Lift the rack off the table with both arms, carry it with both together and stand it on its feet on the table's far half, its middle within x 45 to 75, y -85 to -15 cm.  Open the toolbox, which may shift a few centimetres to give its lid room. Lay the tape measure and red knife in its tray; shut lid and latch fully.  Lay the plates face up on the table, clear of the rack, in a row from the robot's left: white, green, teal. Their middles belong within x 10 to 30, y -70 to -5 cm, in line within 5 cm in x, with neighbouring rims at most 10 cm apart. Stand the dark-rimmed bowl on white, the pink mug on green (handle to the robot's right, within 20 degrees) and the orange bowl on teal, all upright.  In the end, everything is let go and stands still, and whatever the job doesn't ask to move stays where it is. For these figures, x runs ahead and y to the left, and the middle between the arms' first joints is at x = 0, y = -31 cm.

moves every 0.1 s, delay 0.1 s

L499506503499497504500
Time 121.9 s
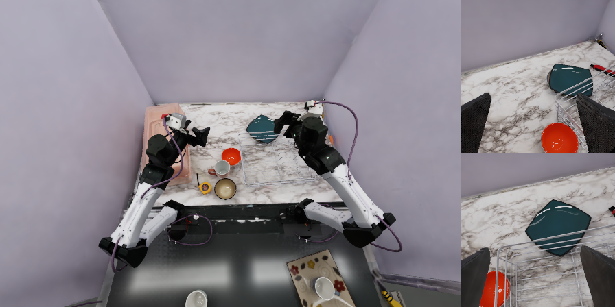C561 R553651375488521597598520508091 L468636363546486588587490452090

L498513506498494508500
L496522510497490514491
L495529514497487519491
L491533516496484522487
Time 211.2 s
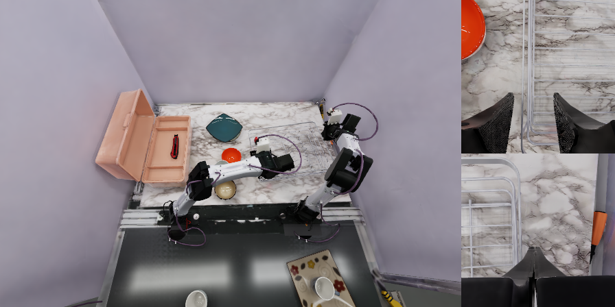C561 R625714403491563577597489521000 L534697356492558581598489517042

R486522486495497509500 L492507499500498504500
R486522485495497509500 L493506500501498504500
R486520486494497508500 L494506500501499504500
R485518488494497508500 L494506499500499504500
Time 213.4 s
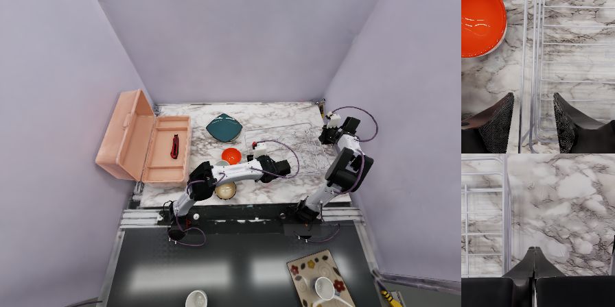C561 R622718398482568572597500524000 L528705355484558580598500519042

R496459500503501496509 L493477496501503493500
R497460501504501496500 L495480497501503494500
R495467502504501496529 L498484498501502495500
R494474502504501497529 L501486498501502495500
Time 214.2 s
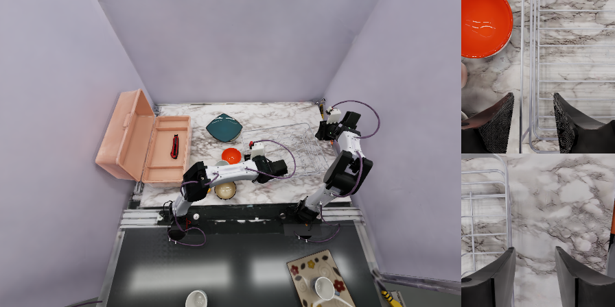C561 R619711398485568572597498523039 L526702354487558581598497518042

R489481502504500498500 L501491499500501497500
R493483500503500498500 L501497499
R498484499503501498500 L502502499
R501485498503501498500 L501504499
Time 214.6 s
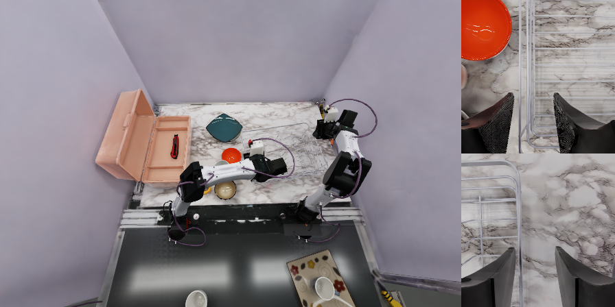C561 R615709399484568572597498524039 L526698354490557581598494517042

R502485499504501498500 L501504499
R502485499504501497500 L501503499
R502485499504501497500 L500503499
R502486499503500497500 L500503499
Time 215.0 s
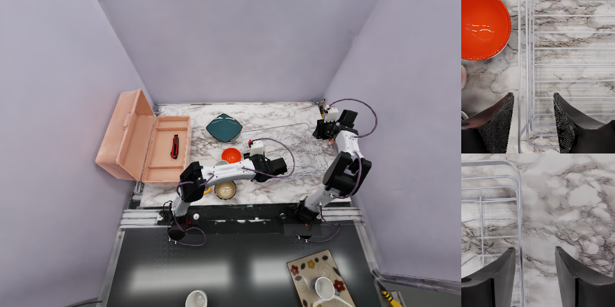C561 R615709399484568572597498523039 L526698354490558581598494516042

R501491500 L500503499
R501497500 L500503499
L500502500
R501501500 L500502500
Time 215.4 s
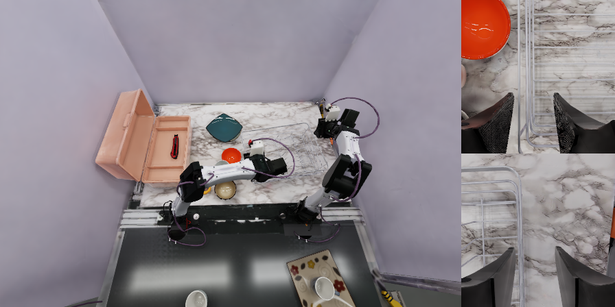C561 R615705399486566574597496523039 L526698354490558581598494516042

L500502500
L500502500
hold
R501500502 L500502500
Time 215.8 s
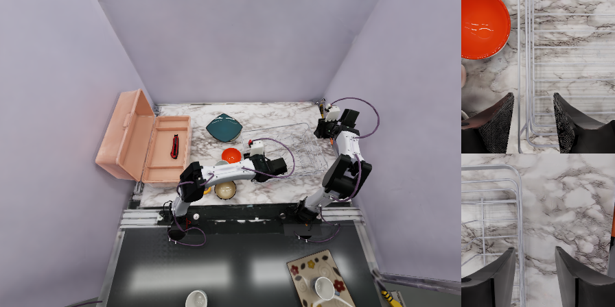C561 R615706398486566573597496523039 L526698354490558581598494516042

R501500502
R501500502
R501500502
hold
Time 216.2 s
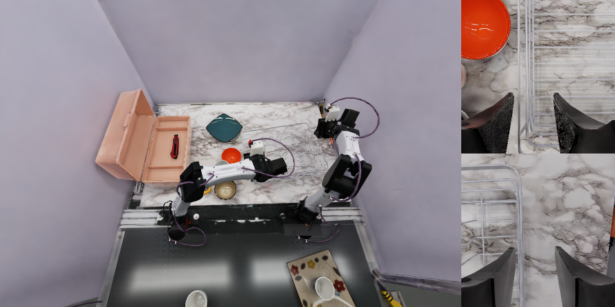C561 R615705399486566573597496523039 L526698354490558581598494516042

hold
R501502501
R501503500
R500503500
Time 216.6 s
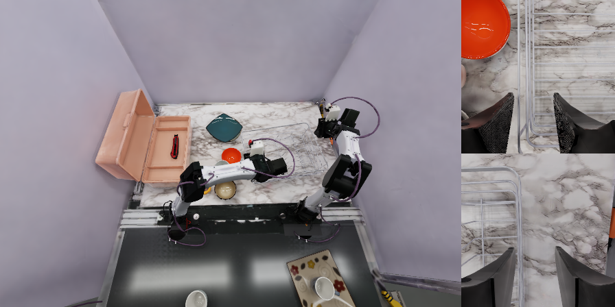C561 R615705399486566574597495523039 L526699354490558581598494516042

R500503500
R500503500
R500502500
hold
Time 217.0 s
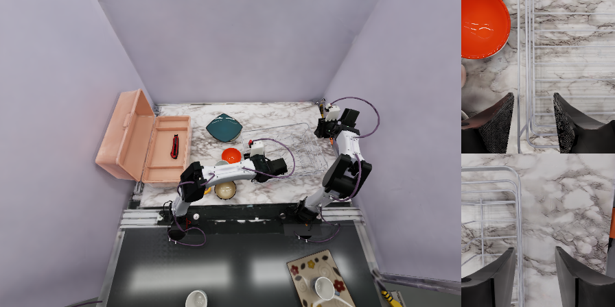C561 R615705399486566573597495523039 L526699354490558581598494516042

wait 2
R496500499 L496499499
R493500499 L493499499
R491500499 L491500499
R489500498 L489498499
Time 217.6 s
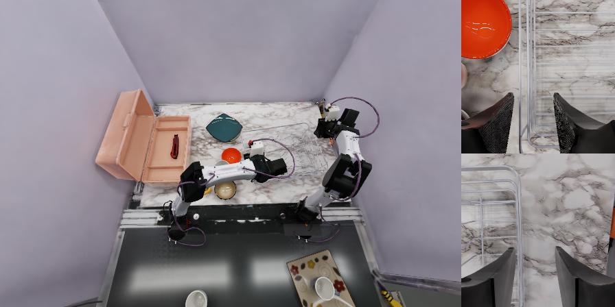C561 R615706399485566573597495523039 L525700354489558581599496516042

R488500497 L490493499501500497500
R488500495 L491488499502500495500
R491500495 L494485500502500494500
R494497495 L497483501502500493500
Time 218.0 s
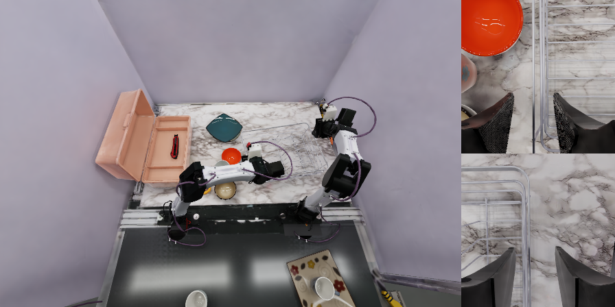C561 R612707399484568572597496525039 L522703353487559580599500516042

R496494496503502501500 L500484502502500493500
R497494496503502501500 L500487502502500494500
R497494496503502500500 L500487502502500495500
R497493497503502500500 L500487502502500495500
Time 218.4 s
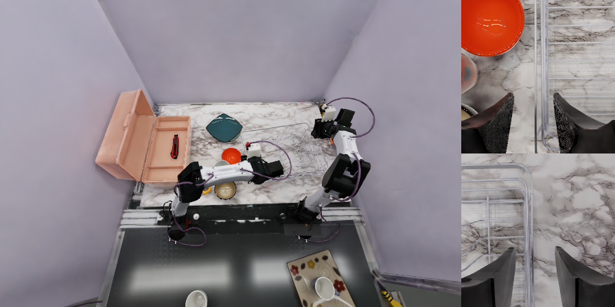C561 R612707399485568572597496524039 L522702353488559580599498516043

R497493497 L500487502501500495500
R498495500 L500491502501500496500
L500497501
R500503500 L500502500
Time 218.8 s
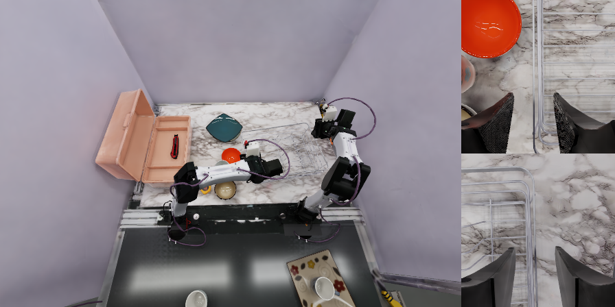C561 R611705398486565575597495523039 L522698353491558581598492516043

R500504499 L500504500
R500503499 L500503500
R500503500 L500503500
R500503500 L501503500
R500502500 L501503500
R500502500 L501503500
R500502500 L501503500
R500502500 L500503500
R499512505499499501500 L500512506500499501493
R498521510 L500520512501499501493
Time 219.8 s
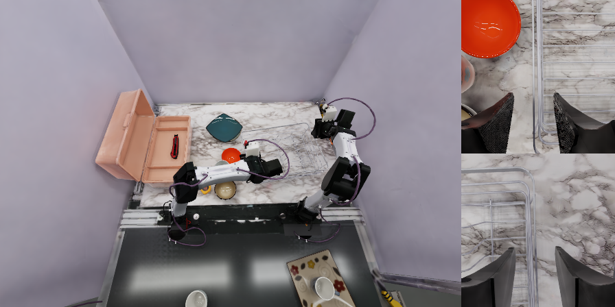C561 R611705398486565574597495523039 L522698353491558581598492516042

R498521510 L500520512501499501494
R498525512498499501492 L499522515501498501494
R500521512498499501492 L501520516502498500495
R501518513500499501493 L500519515
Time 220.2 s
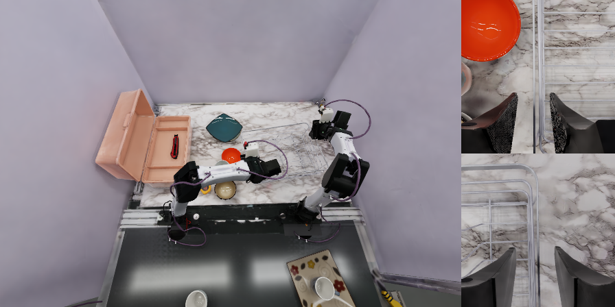C561 R610711400485567573597496524035 L522703355491558581598493516033

R501518510500500501494 L500519513502499500495
R500514508501500500495 L500517511502499500495
R499512506 L501514509
R500510505 L500511507
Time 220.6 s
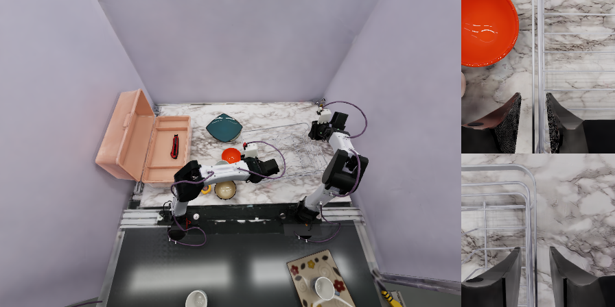C561 R610715402484567572597497524028 L522708357491557581598492516028

R501511505500500501495 L499510507501499500494
R501512504500500501495 L498511507501498501494
R501514503 L498513507
R500514502 L498512506
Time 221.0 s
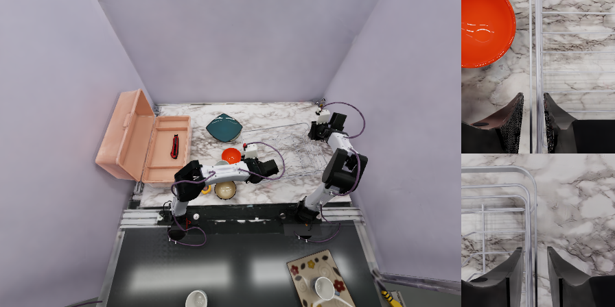C561 R610718403484567573597496525023 L522710358491557582598492516022

R500510502 L497510505
R500507502 L497507505
R500504502 L497505505
R500504502 L497504505
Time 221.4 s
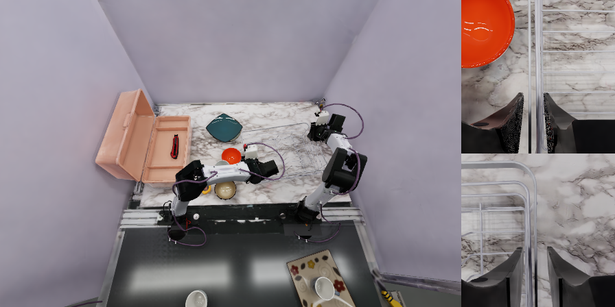C561 R610719403484567573597496525023 L522712358491557582598492516022

R500505501 L497504505
R500505501 L497504504
R500505501 L497503503
R500504500 L498501502
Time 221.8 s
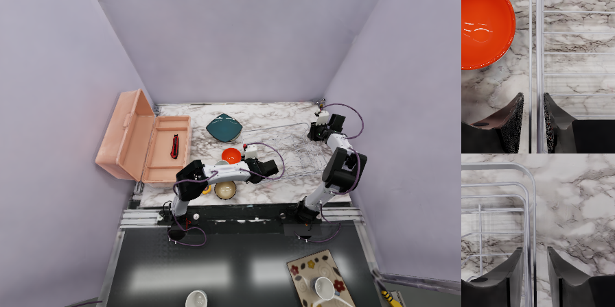C561 R610720404484566573597496525023 L522713358490557581598493517022

L499499502
L499498502
L499498502
L500498501
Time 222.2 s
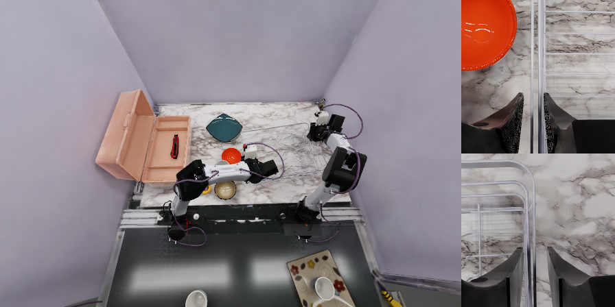C561 R610720404484567573597497524023 L521713359490557582598493517022

hold
hold
hold
R499500500500500500494 L500499500500500500494
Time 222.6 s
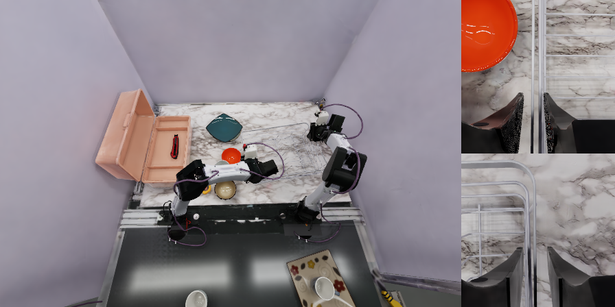C561 R610720404483567573597497525023 L521713359489556582598493518022

R499500500500500500494 L500499500500500500494
R500500500500500500489 L500500499500500500489
R501499500500500500490 L500499499500500500491
R500499500500500500492 L500500499500500500492
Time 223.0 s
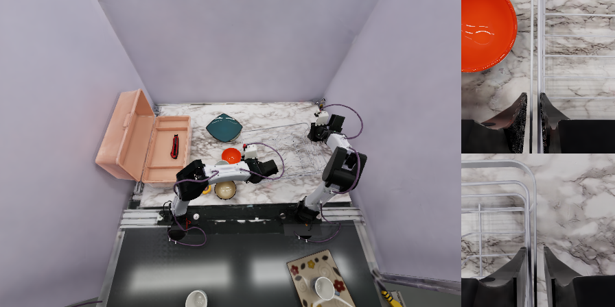C561 R610720404483567573597498525013 L522713359490556582598492518012

R501499501500500499494 L498500499499501501495
R502499501500500499495 L498500499499501501495
R502499500500501499495 L498500499499501501495
R502499500500500498495 L498500499499501501495
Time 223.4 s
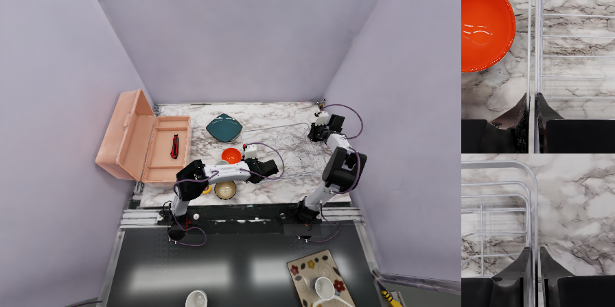C561 R609720403482567573597499525009 L522713359490556582598491518008

R502499501500500498504 L498500499499501501504
R502499500 L498500499
R502499500 L498500499
R502499500 L498500499
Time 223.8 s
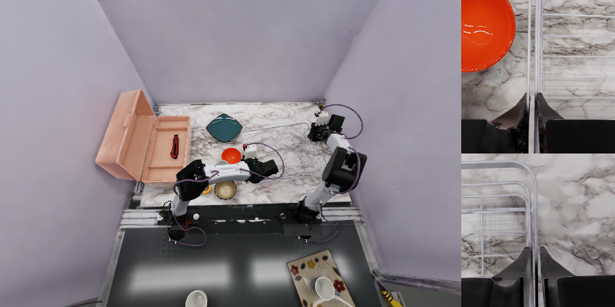C561 R609720403482567573597499525009 L522713359490556582598491518009

R502499500 L498500499
R502499500 L498500499
L498500499
L498500499
R502499500
R502499500
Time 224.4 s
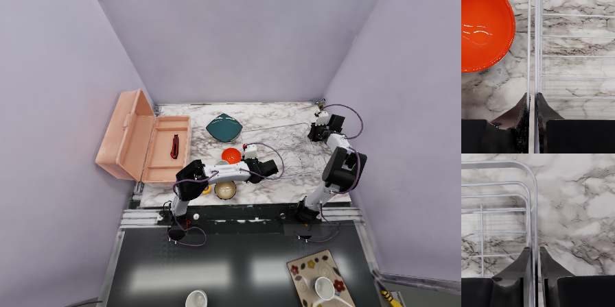C561 R609720403482567573597499525009 L522713359490556582598491518008

hold
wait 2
R501499500500500499516 L500500499500500501516
R501499500500500499516 L500500499500500501516
R501499500500500500513 L500500499500500500513
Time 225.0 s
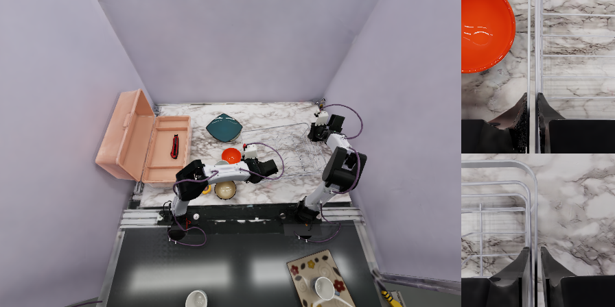C561 R610721403484567572597496525017 L521713359490556582598494517016

R497498501500501503500 L504499501501498496500
R495498501500501505500 L505499501501498496500
R495498501500500505500 L505499501501498496500
R496498501500500504500 L504499501501498496500
